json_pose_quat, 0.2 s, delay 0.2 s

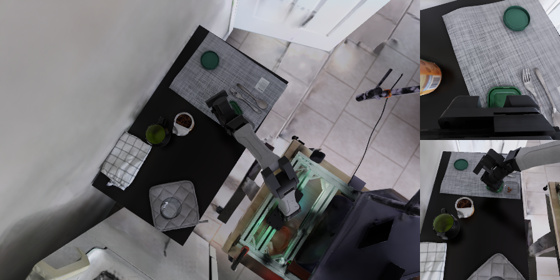R 454 -180 21, 42 -22 -88, -38 -93 5, 12. Camera 414 -2 1190, 3 -5 -100, -82 -58 0
{"arm": {"position": [0.454, -0.180, 0.021], "rotation": [0.070, 0.954, -0.180, 0.231], "gripper": 0.012}}

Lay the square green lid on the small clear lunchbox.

{"arm": {"position": [0.467, -0.178, 0.068], "rotation": [0.071, 0.945, -0.179, 0.265], "gripper": 0.000}}
